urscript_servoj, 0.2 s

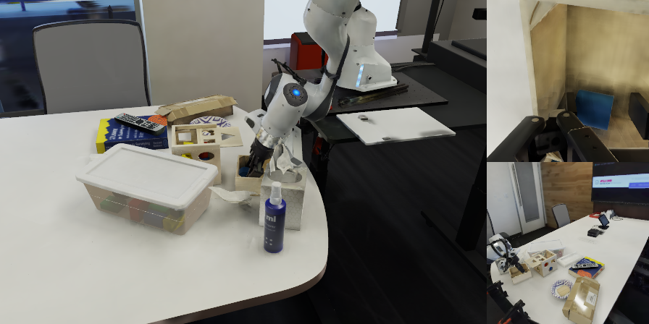R joints 66 58 -27 -124 -21 170 83, 424 220 26, 23 -39 -89, 29 90 -32, 49. Camera 746 1370 786, -22 -83 -52, -97 25 1
servoj([1.1548, 1.0072, -0.4662, -2.1729, -0.3652, 2.9587, 1.4471])
rq_move(113)

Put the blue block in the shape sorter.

servoj([1.1622, 1.0014, -0.4700, -2.1786, -0.3652, 2.9566, 1.4485])
